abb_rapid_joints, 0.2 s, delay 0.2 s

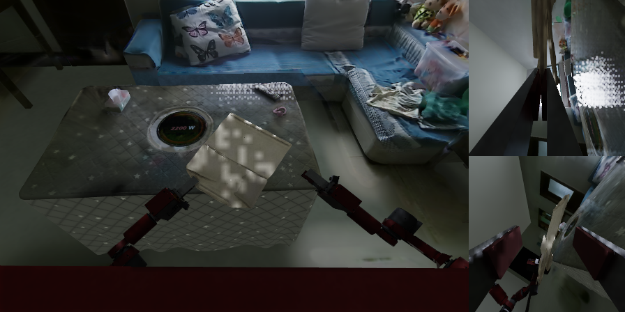R joints 121 -48 -146 -79 18 -38 96, 496 -239 122, 61 75 25, 50 -11 -86, 60. L joints -73 -83 125 -95 28 -27 81, 478 133 102, 67 -71 20, 31 3 -95, 3. Torso joints 470. Base. Head 0 52. Camera 94 0 722, 62 0 -78, 0 -100 0
T_ROB_R: MoveAbsJ [120.6,-48.0,-145.7,-79.3,17.9,-38.3,95.7], vmax, fine, tool0;
T_ROB_R: g_MoveTo 60.1;
T_ROB_L: MoveAbsJ [-72.9,-83.0,125.0,-95.0,27.6,-26.7,81.1], vmax, fine, tool0;
T_ROB_L: g_MoveTo 2.7;
Set_torso [470.3];
Set_base [0.0,0.0,0.0];
Set_head [0.0,51.9];

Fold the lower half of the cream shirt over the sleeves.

T_ROB_R: MoveAbsJ [127.3,-47.1,-148.9,-78.1,17.0,-37.9,109.1], vmax, fine, tool0;
T_ROB_R: g_MoveTo 60.0;
T_ROB_L: MoveAbsJ [-82.7,-76.6,129.0,-89.0,27.5,-33.8,77.1], vmax, fine, tool0;
T_ROB_L: g_MoveTo 0.0;
Set_base [0.0,0.2,0.0];
